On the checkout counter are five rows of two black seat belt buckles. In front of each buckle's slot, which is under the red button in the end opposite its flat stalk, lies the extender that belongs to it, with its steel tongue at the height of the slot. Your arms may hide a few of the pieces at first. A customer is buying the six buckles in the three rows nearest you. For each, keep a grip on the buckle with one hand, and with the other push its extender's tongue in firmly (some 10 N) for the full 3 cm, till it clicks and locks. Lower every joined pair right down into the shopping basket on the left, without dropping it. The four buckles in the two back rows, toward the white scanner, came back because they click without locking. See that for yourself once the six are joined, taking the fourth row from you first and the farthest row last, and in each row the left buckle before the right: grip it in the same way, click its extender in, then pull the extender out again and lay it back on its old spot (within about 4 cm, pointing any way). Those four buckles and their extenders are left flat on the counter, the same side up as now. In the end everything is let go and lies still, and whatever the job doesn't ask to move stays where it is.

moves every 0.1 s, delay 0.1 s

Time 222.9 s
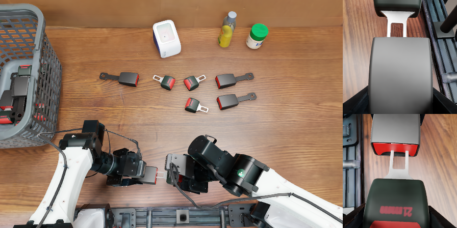C569 R510688268442581498510509599051 L483693270571569484487490401049

R515518501498503493490 L480514502502502514490
R517519500498503492490 L482512503502501511490
R517520499498503492490 L483511503502501511490
R518520499497503492490 L484510503502501510490
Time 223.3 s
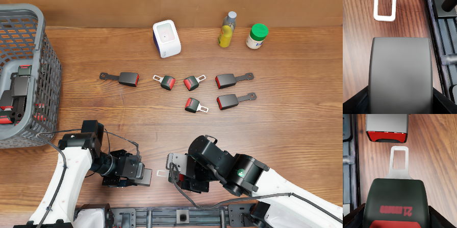C569 R512689268444583500512508599051 L478696269563576482486489402049

R518521498497503492490 L484510503502501510490
R517519498497503493490 L486508504502501508490
R515517498497502494490 L488507504502500507490
R514516498497502494490 L490505504502500505490
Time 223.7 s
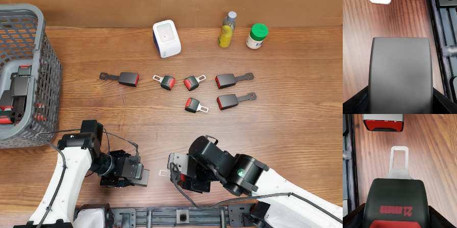C569 R513690269447585501513507599051 L476698269558579482486488402049

R513515498498502495490 L491505504502500505490
R512515497498502495490 L492504503502501504490
R512515497498502495490 L492504503502501504490
R509512498498501496490 L494503503501501503490
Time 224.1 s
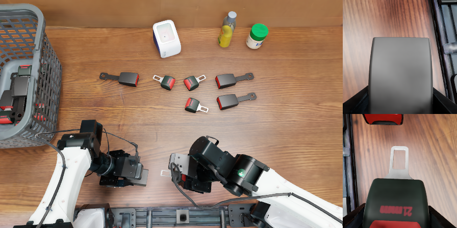C569 R515692268448586501514508599051 L475698269557580483487488402049

R506507499 L496503502
R503503500 L498501502
R501502499 L499501501
hold
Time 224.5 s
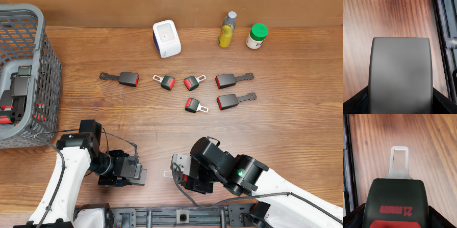C569 R516694268450587500516509598051 L474699270555582483486489402049

hold
hold
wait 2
R498500510501499501490 L497497516504500500490
R496500519502498503490 L493495530507500500490
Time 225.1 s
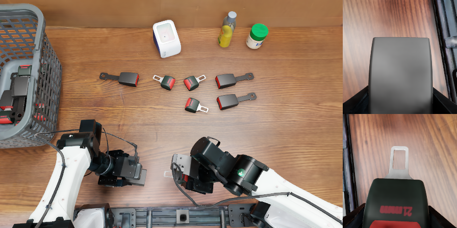C569 R517694268451587500516509598051 L474699270555582483486488402049

R494499522502497504490 L492493537509500501490
R489497527503494506490 L492494540509500500490
R485495533504493508490 L492496540506500499490
R482493538505492510490 L492498542505500498490
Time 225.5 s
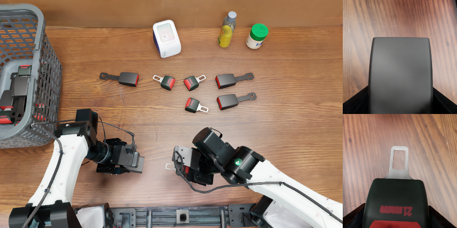C569 R517697276451587501516508598051 L472699281555583489487495401049

R480490540505491511490 L493497544505500497490
R479489540505490511490 L494496545506499496490
R479489540505490511490 L496495545506499495490
R480490541506490512490 L496495546506499494490
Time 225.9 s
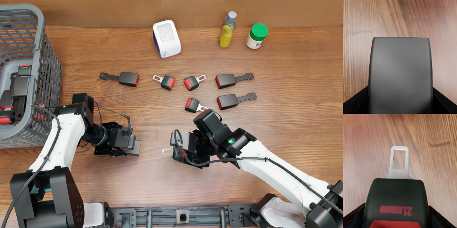C569 R514699289446584501512507599051 L468700295556582492488499401049

R480491542506490512490 L497494546506499494490
R480491541506490512490 L496494546507499494490
R480491542506490512490 L497493546507499494490
R480491543506490512490 L497493547506499494490
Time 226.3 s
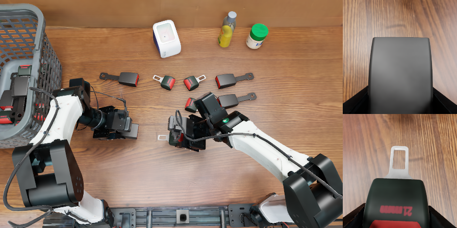C569 R511701302440580500506504600051 L466700309559580496489503401049

R480491543506491512490 L497493546506499494490
R481492543505491512490 L497493545505498493490
R482493543505491511490 L497493544505498493490
R483494542505491511490 L497493544505498493490
